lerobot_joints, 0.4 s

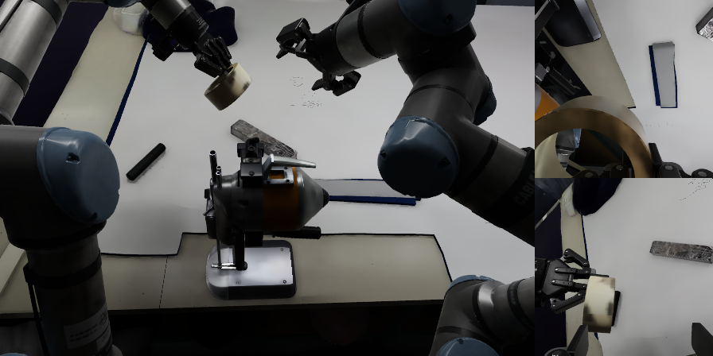R joints -33 -72 -98 -57 72 75, 455 -97 531, 61 38 -69, -21 -77 -60, 88. L joints -95 -117 -50 -118 46 -76, 592 29 420, -26 -67 -70, 96 -26 -10, 19. Camera -120 -1 896, 65 -6 -76, -4 -100 5
{"right_j1.pos": -33.5, "right_j2.pos": -72.0, "right_j3.pos": -97.5, "right_j4.pos": -57.1, "right_j5.pos": 72.4, "right_j6.pos": 74.6, "right_grip.pos": 100, "left_j1.pos": -95.1, "left_j2.pos": -117.3, "left_j3.pos": -49.9, "left_j4.pos": -118.4, "left_j5.pos": 46.3, "left_j6.pos": -76.2, "left_grip.pos": 21}

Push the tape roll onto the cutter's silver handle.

{"right_j1.pos": -31.9, "right_j2.pos": -73.9, "right_j3.pos": -96.3, "right_j4.pos": -54.8, "right_j5.pos": 71.3, "right_j6.pos": 76.9, "right_grip.pos": 100, "left_j1.pos": -99.1, "left_j2.pos": -115.8, "left_j3.pos": -50.8, "left_j4.pos": -112.4, "left_j5.pos": 40.2, "left_j6.pos": -91.2, "left_grip.pos": 0}
